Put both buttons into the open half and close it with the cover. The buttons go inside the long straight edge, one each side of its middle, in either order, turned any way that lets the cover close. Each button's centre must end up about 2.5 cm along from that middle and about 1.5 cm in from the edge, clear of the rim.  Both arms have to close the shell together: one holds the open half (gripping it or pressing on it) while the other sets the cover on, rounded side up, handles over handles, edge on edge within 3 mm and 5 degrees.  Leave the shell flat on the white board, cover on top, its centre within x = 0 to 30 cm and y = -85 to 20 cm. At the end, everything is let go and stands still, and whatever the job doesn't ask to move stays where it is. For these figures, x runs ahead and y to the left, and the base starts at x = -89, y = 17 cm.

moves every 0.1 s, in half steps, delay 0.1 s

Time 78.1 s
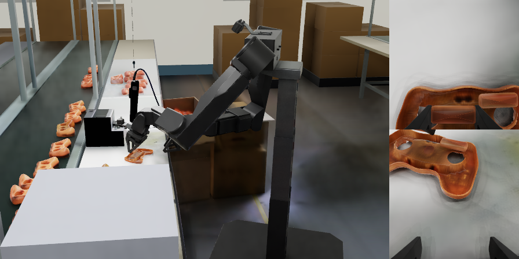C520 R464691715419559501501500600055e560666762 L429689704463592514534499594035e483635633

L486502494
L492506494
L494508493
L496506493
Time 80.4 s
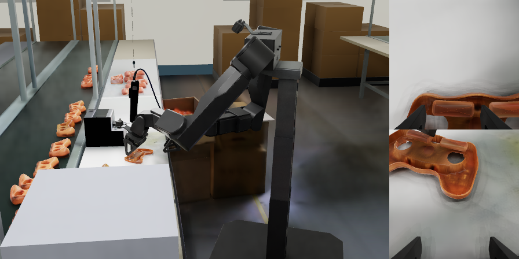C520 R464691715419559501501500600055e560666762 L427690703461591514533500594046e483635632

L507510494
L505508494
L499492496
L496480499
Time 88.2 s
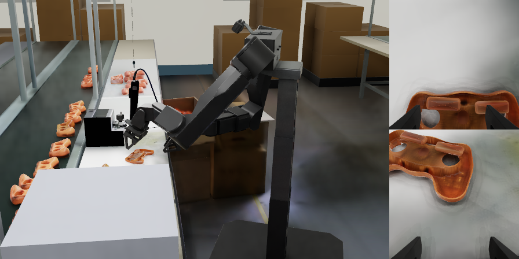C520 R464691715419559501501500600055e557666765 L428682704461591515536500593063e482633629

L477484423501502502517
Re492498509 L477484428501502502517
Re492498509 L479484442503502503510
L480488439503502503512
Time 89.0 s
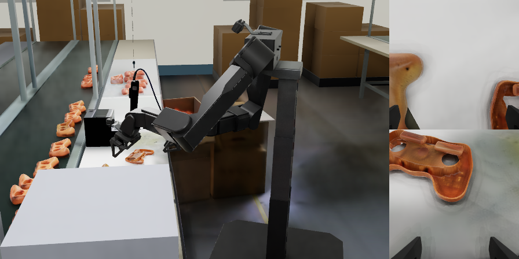C520 R464691715419559501502500600055e556665765 L420680677460590518541500591089e487626610

R482496501 L478508433
R486500502 L482502453500498500500
R485504500 L485502463
R485508498499500498500 L488504472502502501500
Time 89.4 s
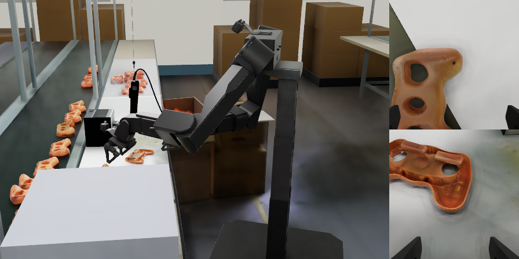C520 R462689715418558501501500600055e555665766 L417681666460590518542501591089e490624604

R481508499 L488506468
R482508501 L490506465
R484508501 L491504476
R488508501 L493500490
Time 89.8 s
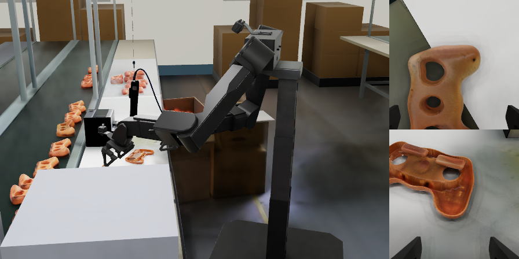C520 R459689715418558500500500600055e553664766 L416682661460590518543501590089e491623601

R489510499 L494504493
R487512500 L494506493
R485510500e481494499 L495510491
R484510501e482494501 L495512491
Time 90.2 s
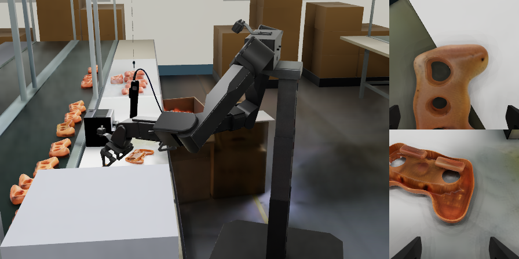C520 R458690716418558500500500600055e552664766 L415684659460590518543501590089e492623601

R485508500 L496510493
R497514497 L497504497
R500514494
R500512494 L497498503
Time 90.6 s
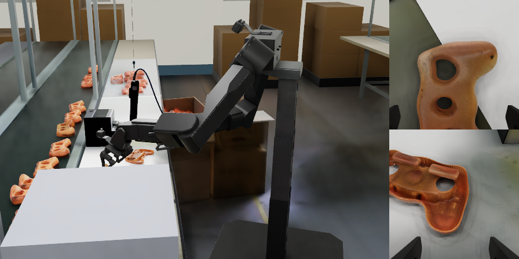C520 R456689717418557501501500600055e550663766 L415686658460590518543501591089e492623601

R500512494 L497498503
R500510494 L497498503
R500506494 L497496503
R500504494 L499498504
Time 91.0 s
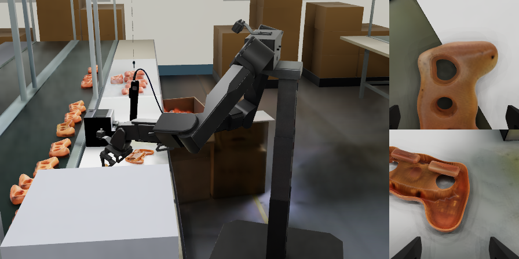C520 R456690717419558501501500600055e550663766 L414686658460590518542501591089e492623601

L499498504
hold
hold
hold
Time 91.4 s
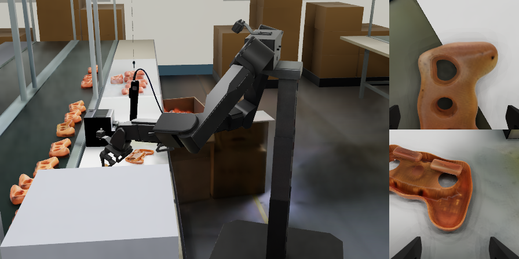C520 R456691716419558501501500600055e549663766 L414685658460590518542500591089e492623601

R488494503
R478490509
R459486518499500502495
R449490525498500501495
R444496535500502500490
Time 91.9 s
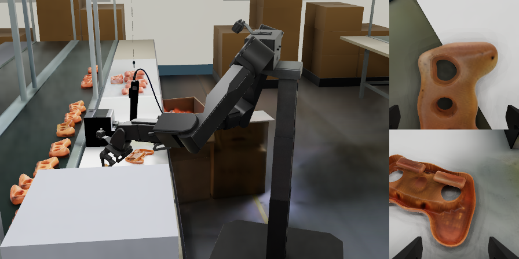C520 R450689716419559498498501600051e545661767 L414685658460590518542500591089e492623601

R446498537502504501490
R457502529502504499490
R472506519499502498490
R477504519500502500491
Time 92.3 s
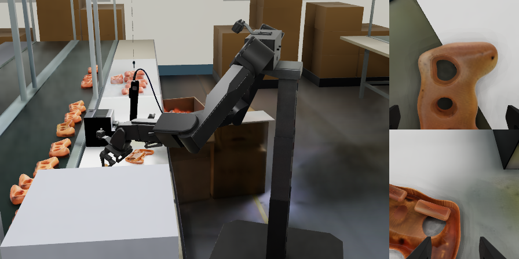C520 R442689720419558499498500600037e540658768 L414685658460590518542500591089e492623601

R478506519
R478506517
R479502514
R485502513
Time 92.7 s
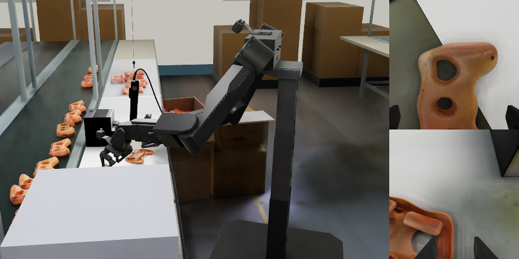C520 R438690722419558499498500600030e537657768 L414685658460590518542500591089e492623601

R487504512
R486508508
R483508507e484492501
R488504508e487492504
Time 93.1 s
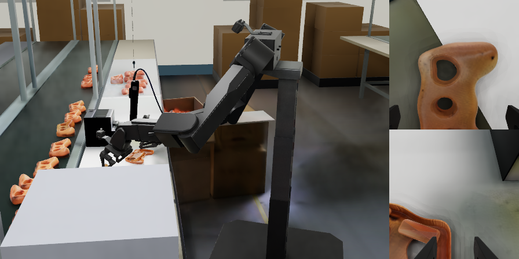C520 R435691722419558498499502600030e535656767 L414685658460590518542500591089e492623601

R493500512
R502506506
R504508507
R504506507
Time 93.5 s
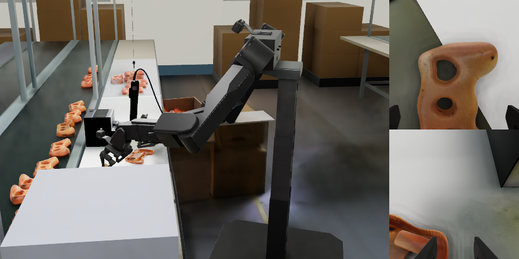C520 R434690723418558499499501600030e534655768 L414685658460590518542500591089e492623601

R504506507
R503504503
R502504501
R502504501
R502504501
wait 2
R502502508
R503502512
R503504512
R503508510
R500506500
R501506496
